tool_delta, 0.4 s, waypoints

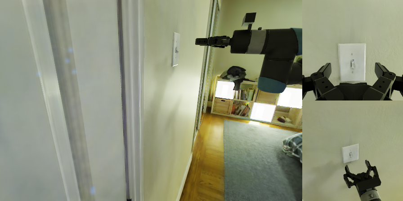R 179 -27 593, -91 0 42, 42 0 91, 85. Camera 347, 1 33 95, 100 -2 0

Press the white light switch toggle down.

R506499495500501500501
